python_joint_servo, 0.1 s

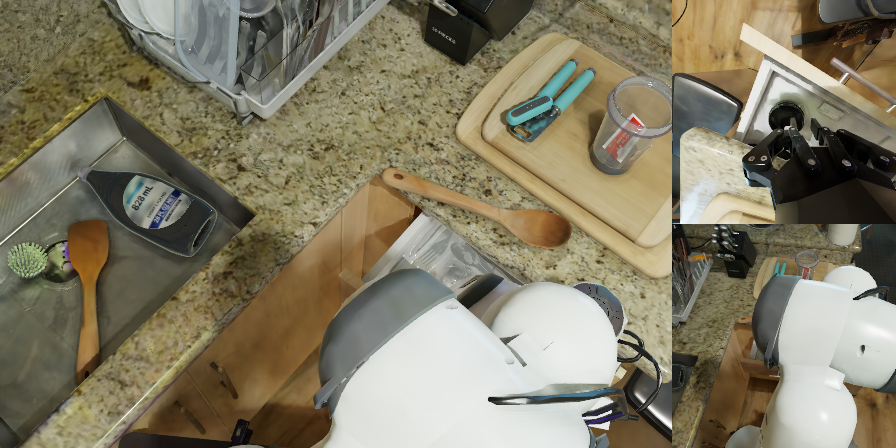R joints -58 17 11 -148 0 172 -41, 334 -338 125, 13 -6 -99, 14 99 -4, 32. Camera 1 -60 1199, 45 4 -89, 9 -100 0
arm.servo_j([-1.014, 0.289, 0.198, -2.581, 0.003, 2.995, -0.717])
arm.gripper.move(0.032)

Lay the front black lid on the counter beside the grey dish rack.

arm.servo_j([-0.988, 0.299, 0.192, -2.566, -0.001, 2.987, -0.691])
